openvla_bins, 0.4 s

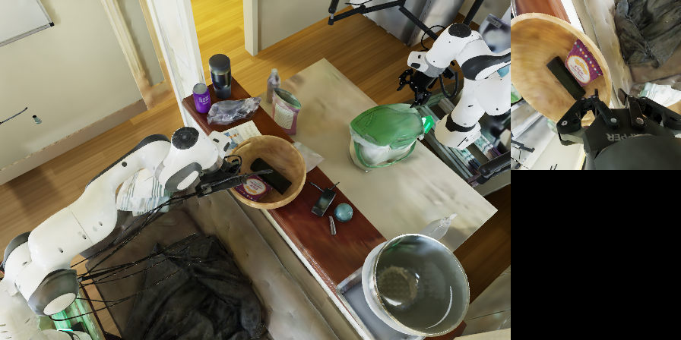R -95 26 1197, 24 32 92, -94 32 14, 50. Camera 1498, 0 -50 -86

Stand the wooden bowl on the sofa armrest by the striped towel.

128 128 128 128 128 128 22
